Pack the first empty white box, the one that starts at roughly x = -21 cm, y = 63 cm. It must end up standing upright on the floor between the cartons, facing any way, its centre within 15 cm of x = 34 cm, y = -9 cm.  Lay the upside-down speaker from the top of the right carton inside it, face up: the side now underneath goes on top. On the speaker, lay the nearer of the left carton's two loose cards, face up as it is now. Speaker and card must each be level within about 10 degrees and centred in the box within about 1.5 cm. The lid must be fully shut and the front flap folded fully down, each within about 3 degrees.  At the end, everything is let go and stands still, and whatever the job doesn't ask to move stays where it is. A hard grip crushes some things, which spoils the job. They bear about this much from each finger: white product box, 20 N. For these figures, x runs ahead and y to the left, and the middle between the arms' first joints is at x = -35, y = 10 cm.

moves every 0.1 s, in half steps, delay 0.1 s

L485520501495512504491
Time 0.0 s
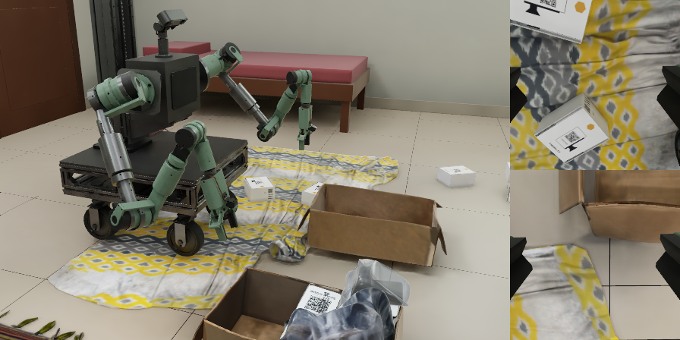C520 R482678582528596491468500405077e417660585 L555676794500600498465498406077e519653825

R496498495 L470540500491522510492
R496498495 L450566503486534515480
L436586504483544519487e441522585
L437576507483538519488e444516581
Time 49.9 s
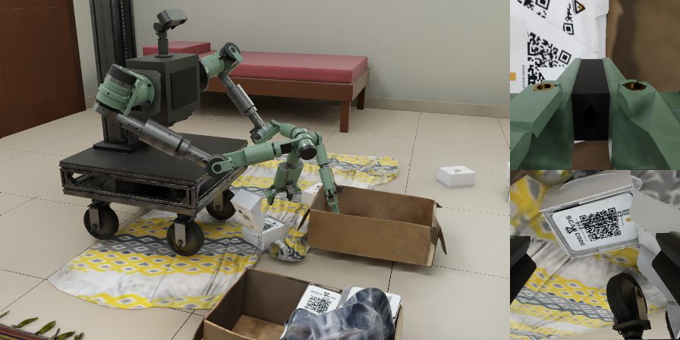C520 R522696688481591538412501453073e468636631 L583718705522582448472454416000e518653812

L515448543
L517456547
L517464549
L511482530
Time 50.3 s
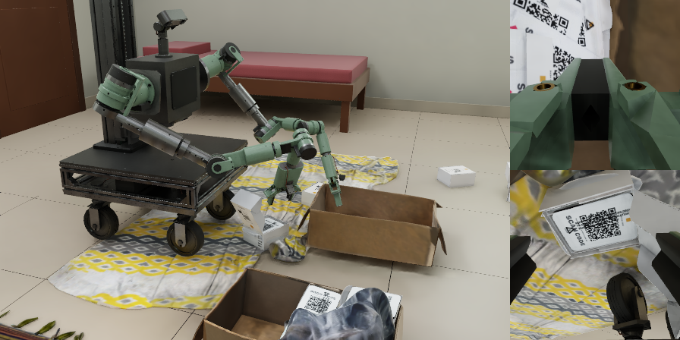C520 R522696688481591538412501453073e468636631 L586707715522582448472454416000e521651819

L503498508
hold
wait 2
L501518497511500496514
L502538495521500493512
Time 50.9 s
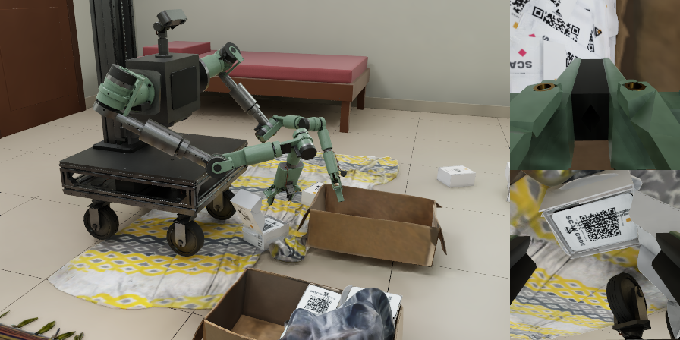C520 R522696688481591538412501453073e468636631 L587708717524584451472457414000e522650819

L501548491525500491526
L505550490528500490517
L505550490528500490526
L503550490528500490518
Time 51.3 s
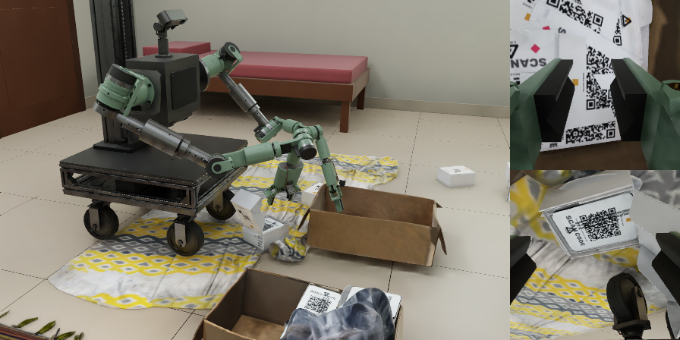C520 R522696688481591538412501453073e468636631 L588719715530590468470477407030e522649807

L503548490529500492527
L502548489529502492518
L503544490525500491522
L502536489521500493514
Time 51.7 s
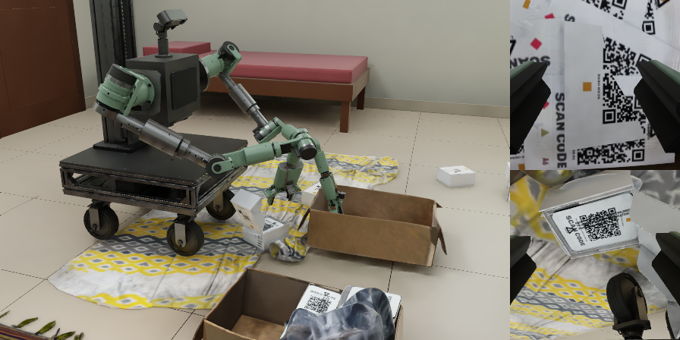C520 R522696688481591538412501453073e468636631 L588730714535593489469500405059e521646793

L502518493511502496509
L500502494
hold
hold
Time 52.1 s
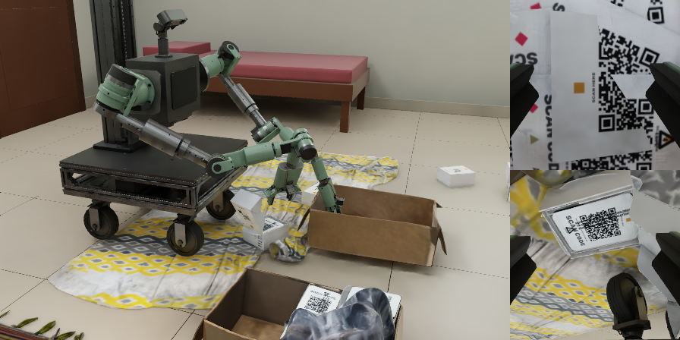C520 R522696688481591538412501453073e468636631 L588733713536593493468505405067e520645786

hold
L500502500496500501490
L496506501494502502490
L497510503494502502480
L496512501494500502489
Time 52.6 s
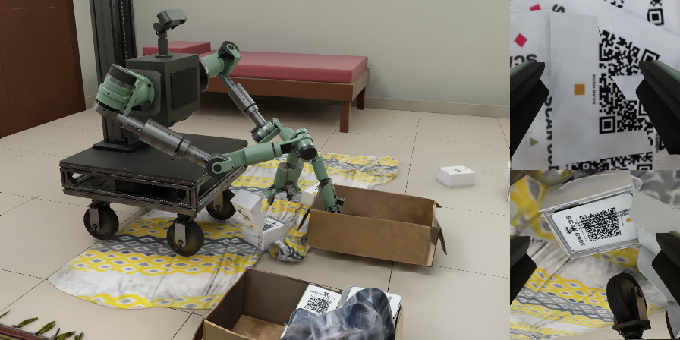C520 R522696688481591538412501453073e468636631 L588733713536593491468503405054e520645787

L496506501496500501483
L497498499498500501490
L499492496498500501491
L497490497
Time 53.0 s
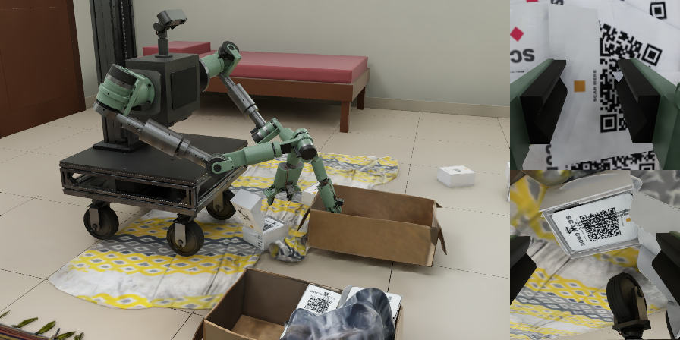C520 R522696688481591538412501453073e468636631 L587734713535593489468501405032e520646789

L495482493
L496474489496500501500
L494468483489500504500e517496524
L493462479483500506500e518498532
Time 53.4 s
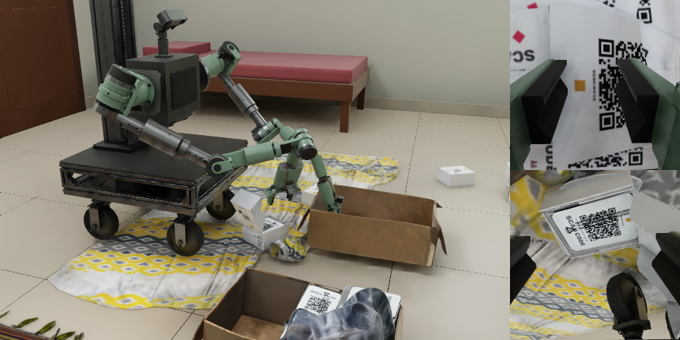C520 R522696688481591538412501453073e468636631 L586729711534593485468497405032e521646792

L494462477475500509494
L491464474470498511494
L489470474468498511493
L491474475466500512500
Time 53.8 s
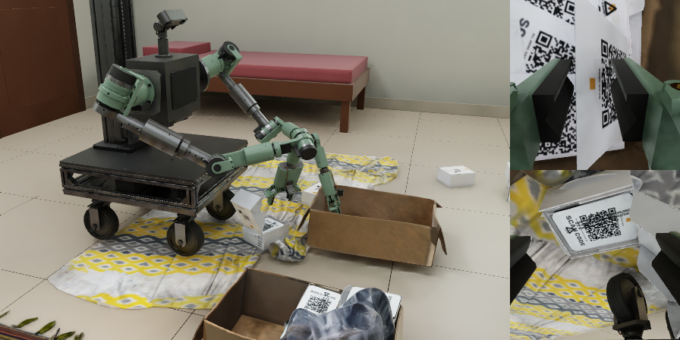C520 R522696688481591538412501453073e468636631 L584720704528590466469475408025e522647800

L495492485470500511488
L499508496475500509489
L499508503483500506482
L499504504491498503490
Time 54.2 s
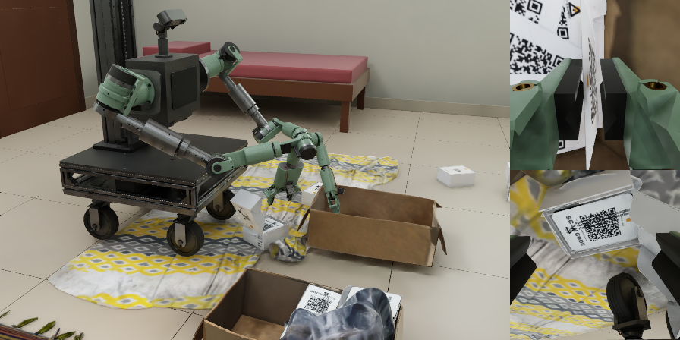C520 R522696688481591538412501453073e468636631 L583720702522584450470457415004e521650807

hold
hold
L505482509
L506466517
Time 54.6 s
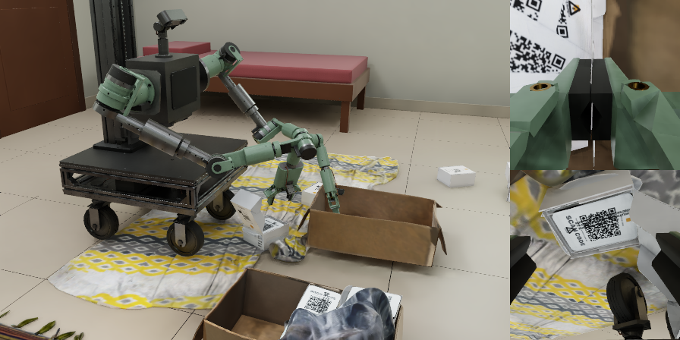C520 R522696688481591538412501453073e468636631 L583719702522583448472455416001e520651809

L511454532
L515448543
L519454546
L519464548
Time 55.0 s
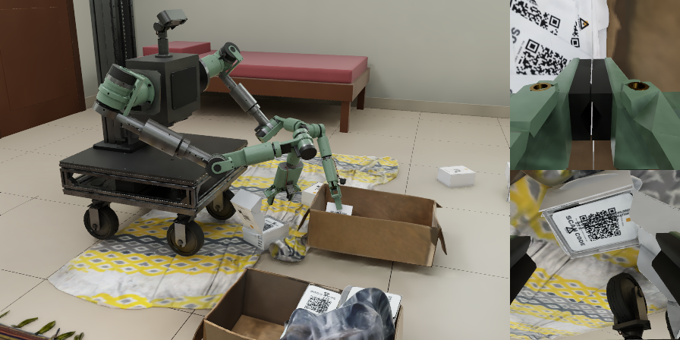C520 R522696688481591538412501453073e468636631 L586709711522583448471455415001e523649816

L510482528
L503496508e495506504
hold
hold
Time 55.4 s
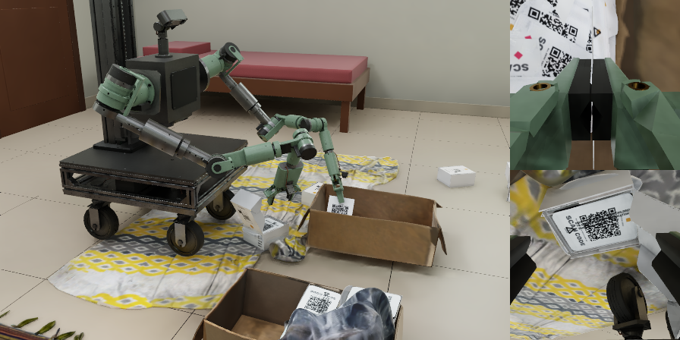C520 R522696688481591538412501453073e468636631 L588706714522583449471455415001e524648820

hold
hold
L505474509489506506500
L509450518481514513500
L517414536468522522500
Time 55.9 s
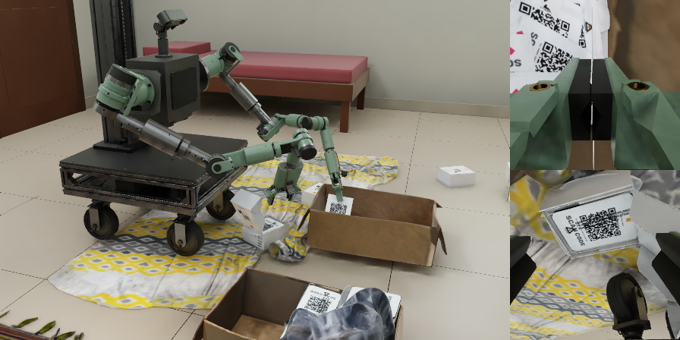C520 R522696688481591538412501453073e468636631 L588702716515580442468448421001e526646823

L521384548456528531500
L506392547460524531500
L491410539465522527500
L439452532471520521500
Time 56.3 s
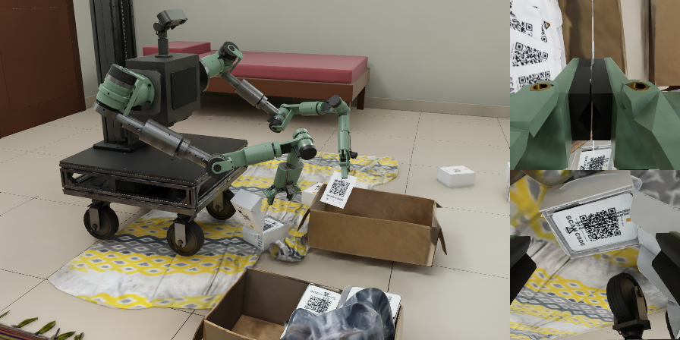C520 R522696688481591538412501453073e468636631 L589680726486560421468422447001e531640833

L401480531476514517500
L369506531478514516500
L352522531478516516500
L355542511482512515500
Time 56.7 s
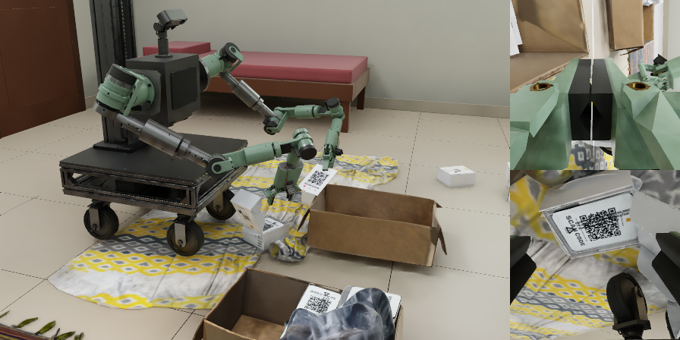C520 R522696688481591538412501453073e468636631 L568678732472545415472412462001e524646839

L363562496488508513500
L381578474494506506500
L394590459497502503500
L405590453
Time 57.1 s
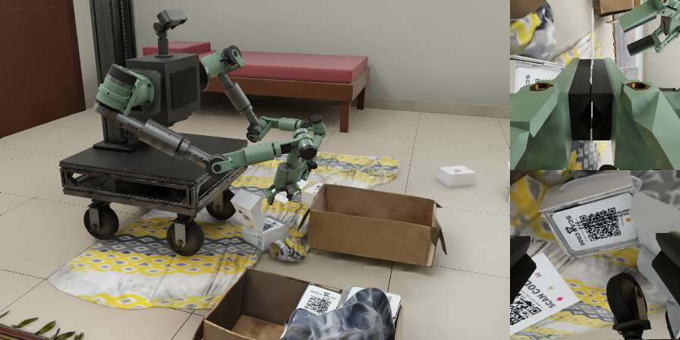C520 R522696688481591538412501453073e468636631 L538694727464535413476407472001e504659842

L415588452e443530478
L439566464e462520484
L457544475
L479522488
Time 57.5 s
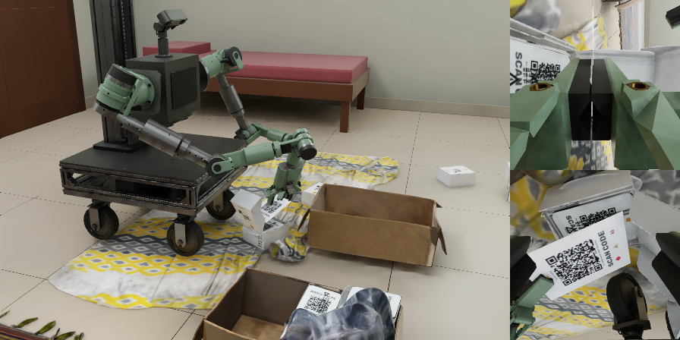C520 R522696688481591538412501453073e468636631 L524708720463535414476407472001e494664838

L496504499
hold
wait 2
L492506496506500492500
L485514493509498484500
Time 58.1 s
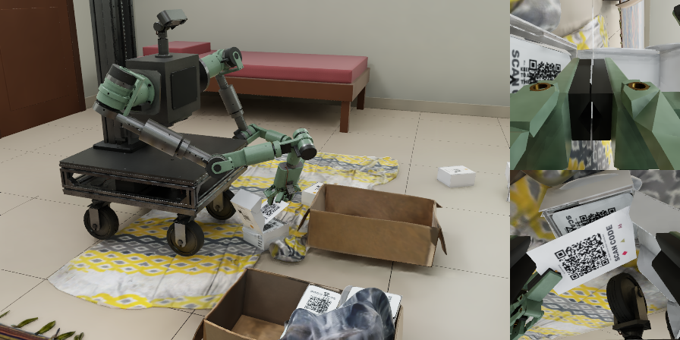C520 R522696688481591538412501453073e468636631 L523710719465538414474408471001e492665838

L482516491511498477500
L478522493515498476500
L480520492511500483500
L487518492509500488500
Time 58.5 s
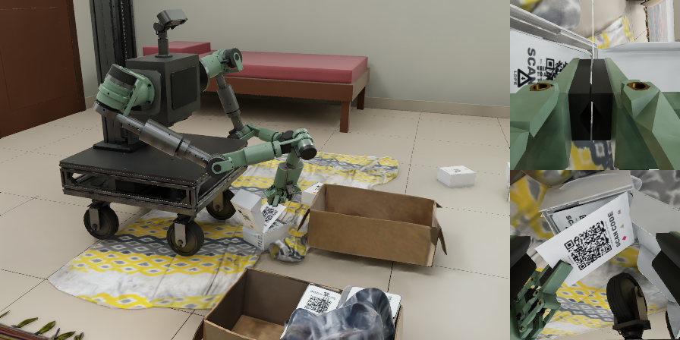C520 R522696688481591538412501453073e468636631 L519714717472549417462415463001e488666840

L494514496504500494514
L501512502501500497509
L507524508500500500514
L512536511500500500508
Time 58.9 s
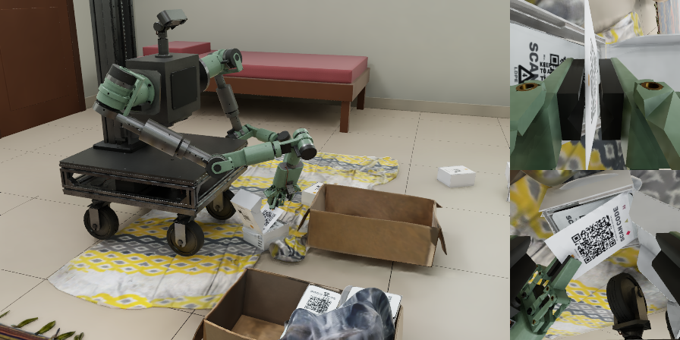C520 R522696688481591538412501453073e468636631 L518718717473552419458418461010e486666840

L512534509501498502509
L509528507500500500505
L515506514
L522486520
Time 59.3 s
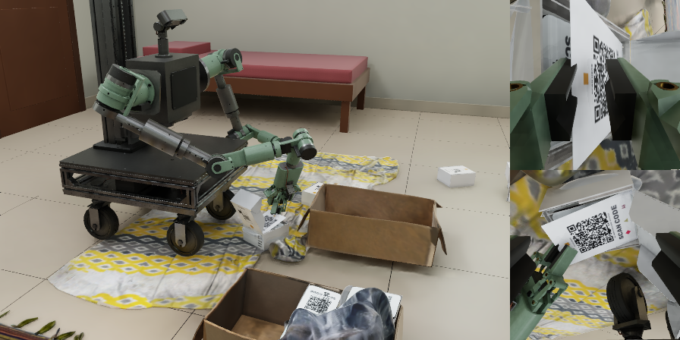C520 R522696688481591538412501453073e468636631 L519724719473552419459418460017e487666840

L524472526
L526466531
L525448540
L521432548
